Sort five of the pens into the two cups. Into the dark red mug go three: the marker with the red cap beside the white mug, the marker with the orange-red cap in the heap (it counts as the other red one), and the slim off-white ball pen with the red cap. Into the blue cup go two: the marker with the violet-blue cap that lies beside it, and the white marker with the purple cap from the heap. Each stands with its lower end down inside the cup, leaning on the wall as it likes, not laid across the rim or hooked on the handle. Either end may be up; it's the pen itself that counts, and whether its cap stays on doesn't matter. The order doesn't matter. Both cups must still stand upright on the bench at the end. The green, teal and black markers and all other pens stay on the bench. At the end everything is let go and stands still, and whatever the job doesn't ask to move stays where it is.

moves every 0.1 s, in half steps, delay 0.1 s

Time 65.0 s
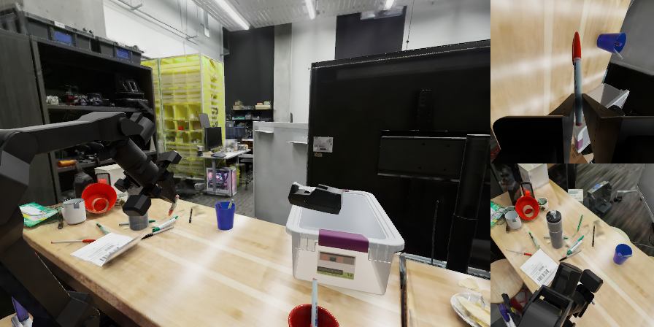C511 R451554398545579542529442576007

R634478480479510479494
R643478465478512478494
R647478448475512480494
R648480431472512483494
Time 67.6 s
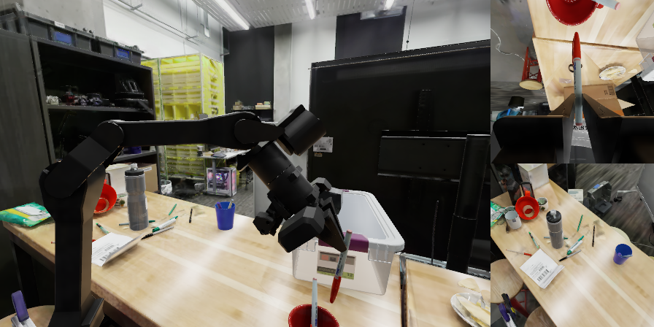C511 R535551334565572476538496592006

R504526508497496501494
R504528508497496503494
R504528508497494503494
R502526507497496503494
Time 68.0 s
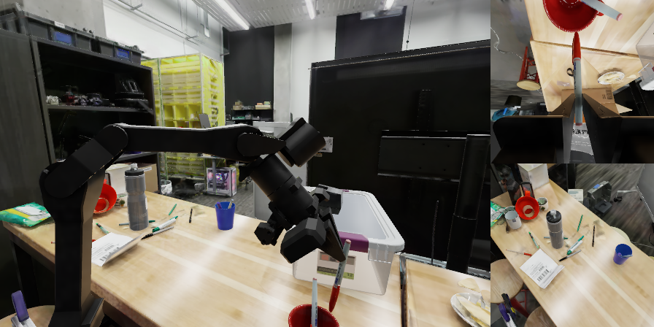C511 R535556335565573477536498593006

R501526503
R499528502
R497532501
R496530501
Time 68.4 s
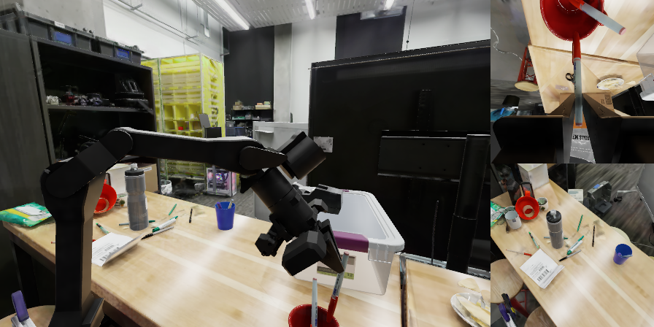C511 R535562336564573477534499594006

R496528501
R497528501
R497528501
R497528501
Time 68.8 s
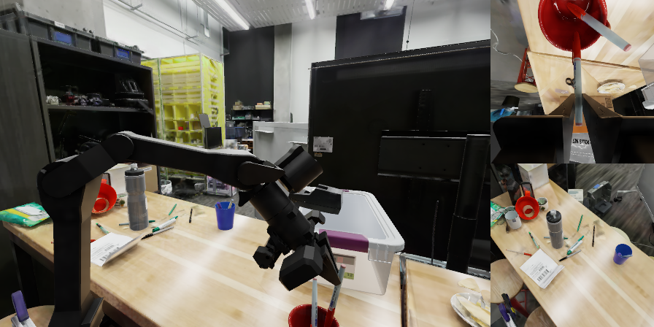C511 R535568336564573477534499594006

R498528499
R498530499
R497528501
R496530501
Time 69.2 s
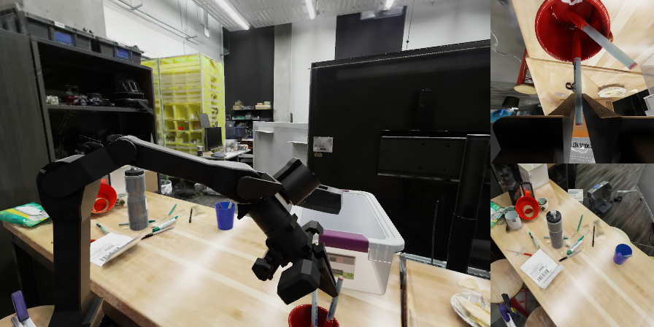C511 R534574336564573477534499594006

R496530501
R497528501
R498516499
R500506500
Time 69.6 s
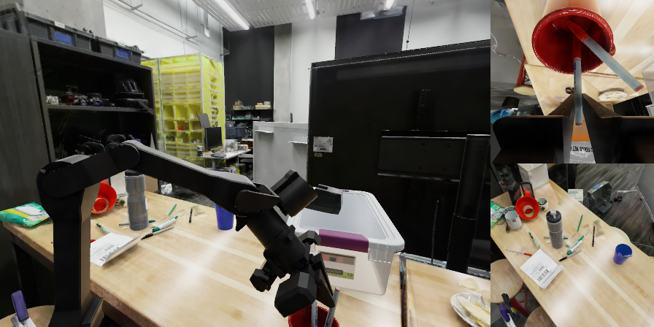C511 R533579336564573477534499594006

hold
R499500502500500500517
R500500500500500500517
R500500500500500500515
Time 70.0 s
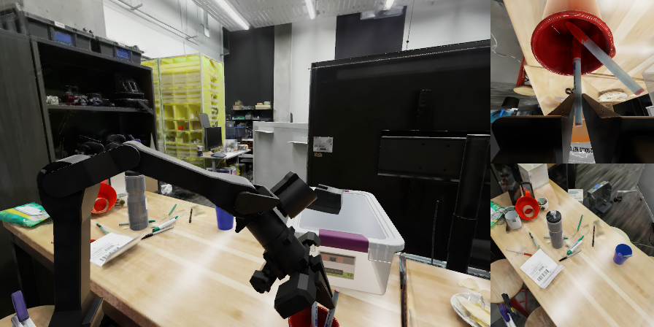C511 R533579336564573477534499594017

hold
hold
hold
hold
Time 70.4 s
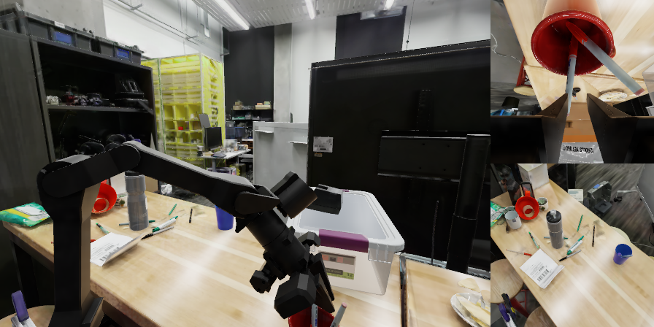C511 R533579336564573477534499594023

R493490502
R489480503
R486472504
R486472504
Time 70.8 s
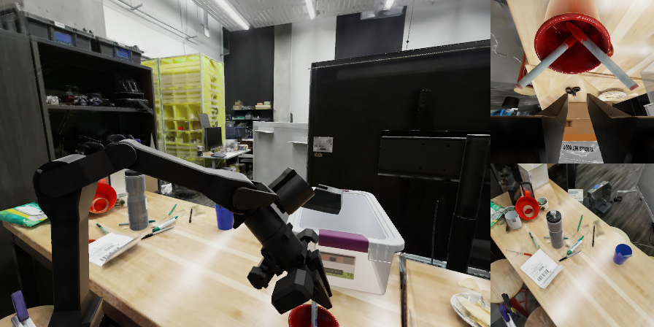C511 R532577337564573477534500594023

R488476505
R488478505500500500517
R488474505500500500517
R489474503500500500507
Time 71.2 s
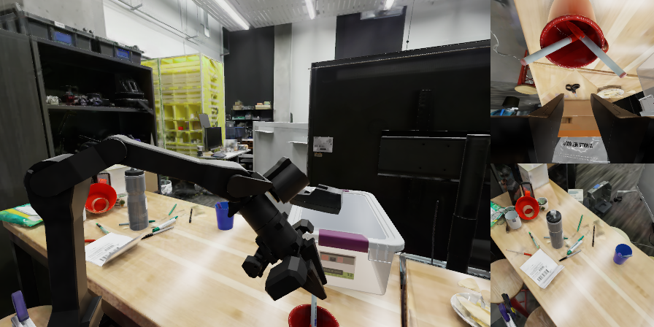C511 R530572338564573477534500594037

R494484500
R497496501
hold
hold
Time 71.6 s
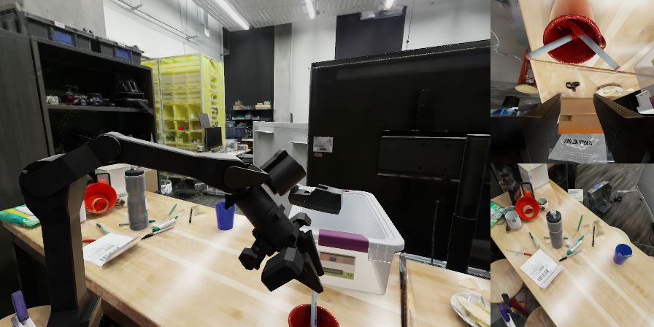C511 R529569338564573477534500594040

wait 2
R498500506
R497506529504496501500
R493510561509490505500
R486514592512484510500
R473518617515480513500
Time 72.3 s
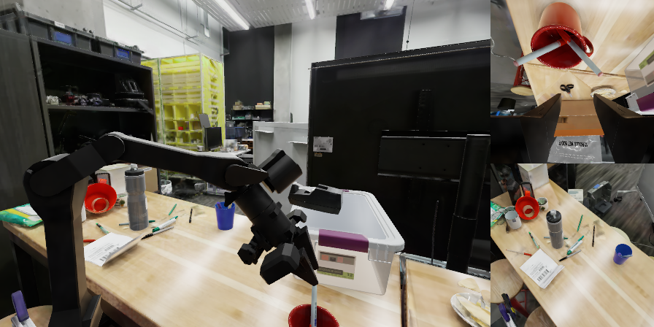C511 R528570346564575482530497595040

R460522640518478516500
R442526658519476521500
R420526668518476522500
R395528672517474526500
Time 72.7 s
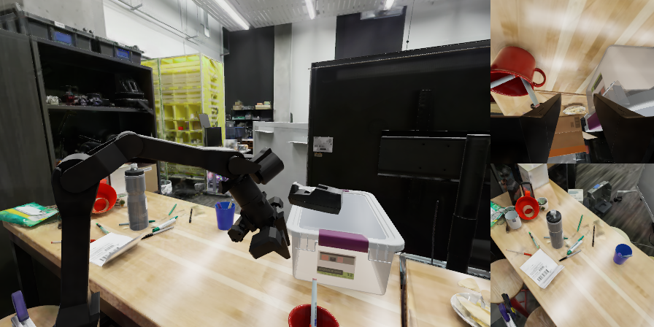C511 R518575375555583501516488598040

R368530672513472531500
R346528661508474534500
R323528648506474535500
R304528629499476535500
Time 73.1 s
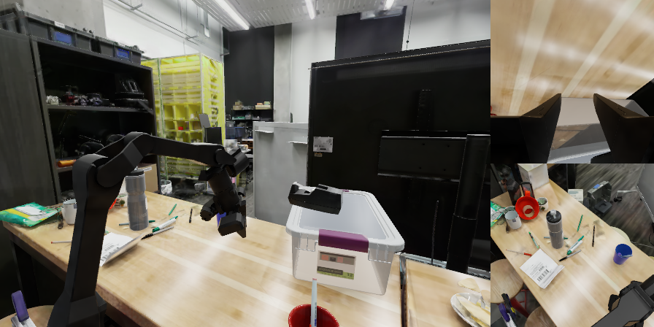C511 R490581409535592515502483598040

R290528606495476534500
R282526578490478532500
R283522551486480531500
R288520527483482528500
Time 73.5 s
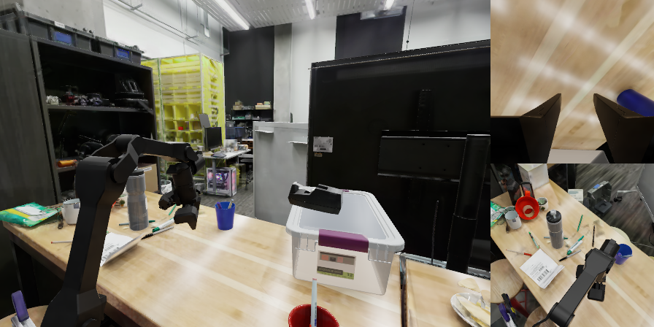C511 R448586428511598515490486599040

R299518506480484523500
R314516485478486518500
R331512472479488514500
R355510462480490510500
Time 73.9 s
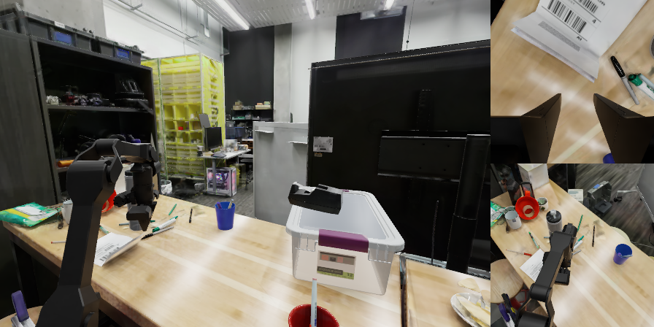C511 R409589428496600501481498598040

R380506462483490507500
R405506464486492504500
R432504470489496503500
R462500482494498500500
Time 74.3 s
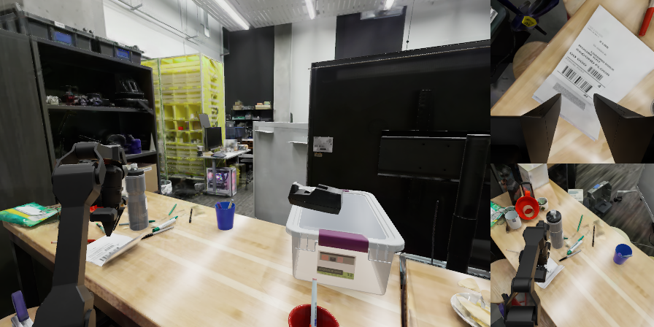C511 R385590420492599489475509596040

R487500494
hold
hold
hold
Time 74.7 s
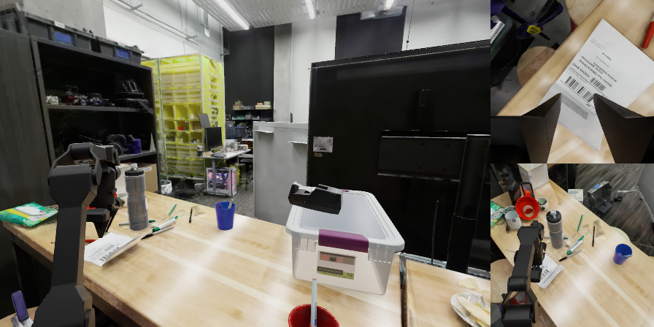C511 R383590419493599488475510596040

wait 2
R480506517502504507500
R434520555507514523500
R387532592512522542500
R359532607513526552500
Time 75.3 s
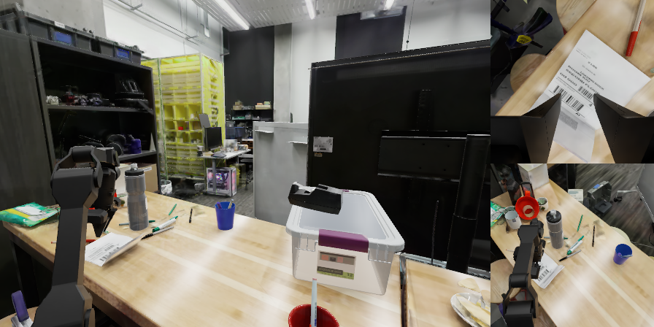C511 R375593427482598492480505598040

R368526593510522549500
R410518560504512533500
R461508523502504515500
R491500508
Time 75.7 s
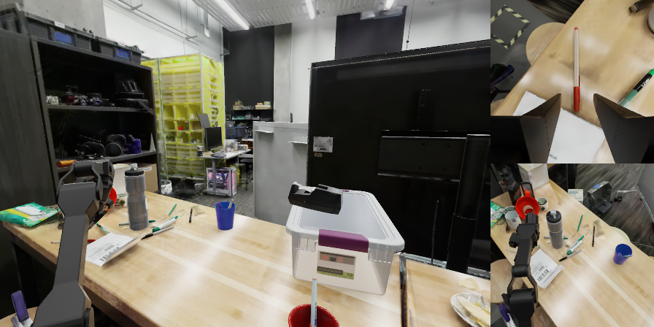C511 R352599442456590502494495600040

hold
hold
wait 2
R497512501498500499490
R496524501498500499490
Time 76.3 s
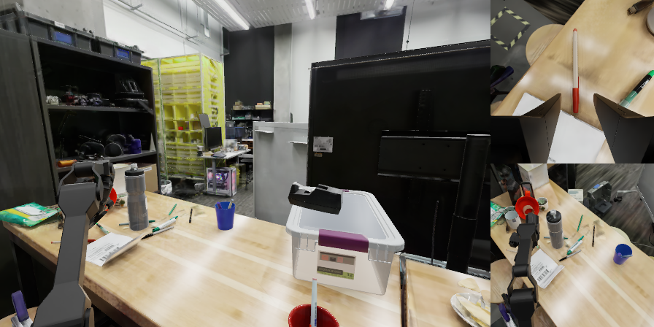C511 R352599443455589502494495600036

R493528502
R494524500
R492524499
R491526501
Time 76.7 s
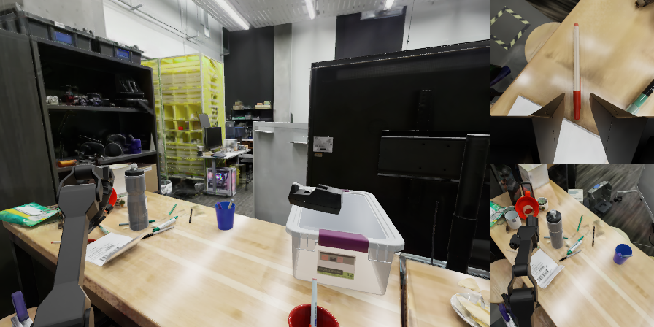C511 R351604442455589501494496600030

R491526503
R493524502
R496514501
R500504500
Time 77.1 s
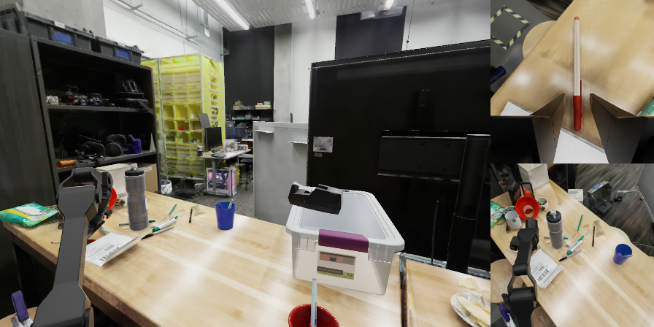C511 R349609443455589501494496600030

R500502500499500497469
R500502500499500497469
R500500500500500500485
R497490501502500501492
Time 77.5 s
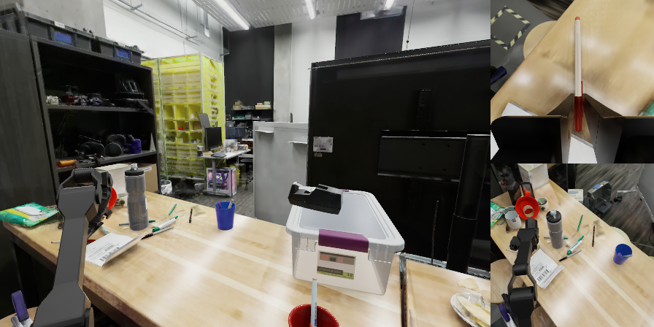C511 R349609442455589500494497600008

R501498498501500498492
R500498500500500500492
R504488499
R509478499
